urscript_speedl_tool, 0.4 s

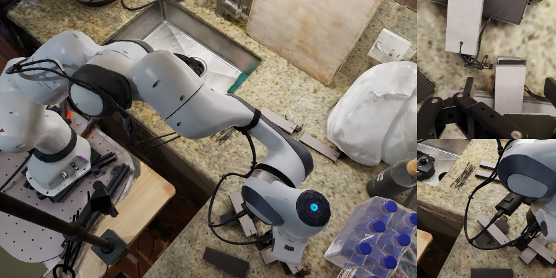R 189 964 134, -3 100 -1, 87 3 49, 79. Camera 1157, 0 91 41, 100 0 0

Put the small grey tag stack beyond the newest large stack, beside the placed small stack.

speedl(in_tool([0.000, 0.000, 0.000, 0.01, 0.01, 0.00]), a=5)
rq_move(128)
